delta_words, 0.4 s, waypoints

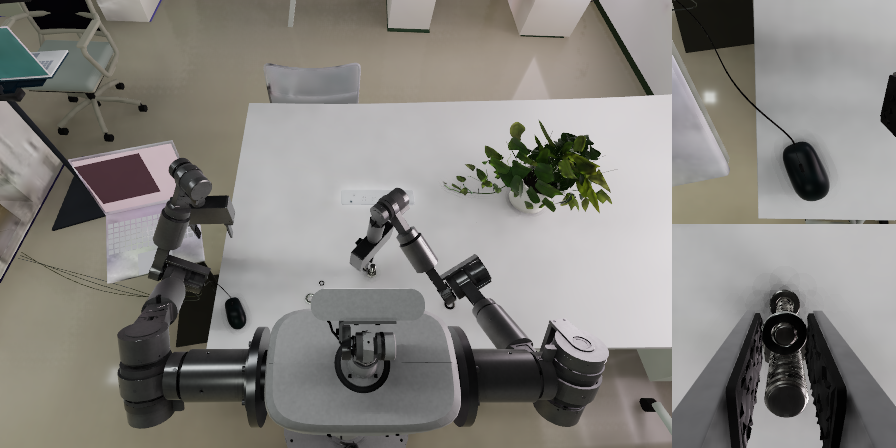R 113 1181 568, -3 100 2, 65 1 76, 18. L -384 1040 600, -1 100 0, 100 1 3, 94. Camera 1249, 0 85 52, 100 0 0

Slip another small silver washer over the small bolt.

R left 1 down 9 away 1 tipleft 1 close 18 L right 0
